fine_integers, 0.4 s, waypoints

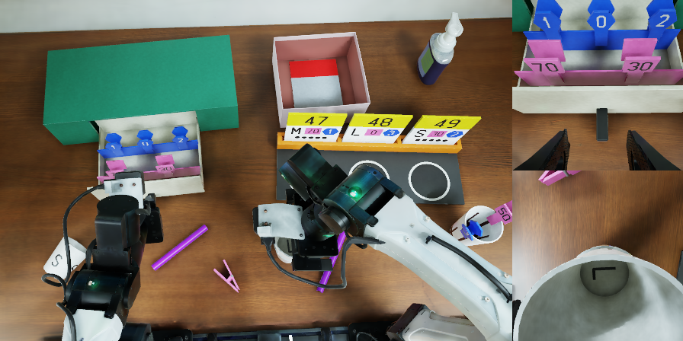R 181 -48 151, -2 26 -97, 100 2 -1, 97. L 263 239 128, 74 6 -67, 8 -100 -1, 36. Camera 26 38 897, 35 -2 -93, -4 -100 1
18098,-4839,15124,-20532,-20936,-2575,9731,26271,23906,12812,-28377,-1108,-12513,3613

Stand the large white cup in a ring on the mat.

18203,-4897,15101,-20596,-20986,-2666,8567,26260,23908,12798,-28386,-1107,-12489,3740
